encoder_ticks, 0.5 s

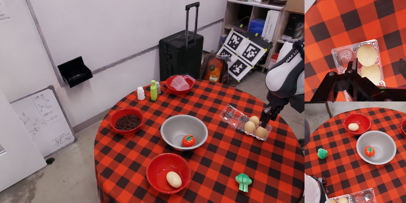R joints -20 27 -7 -136 9 162 -29, 428 -230 110, -2 2 -100, 12 99 2, 62. Camera 292 494 718, 59 -51 -62, -68 -73 -5
1817,2356,1966,496,2149,3887,1721,62

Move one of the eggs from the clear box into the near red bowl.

1813,2385,1965,522,2151,3903,1718,63
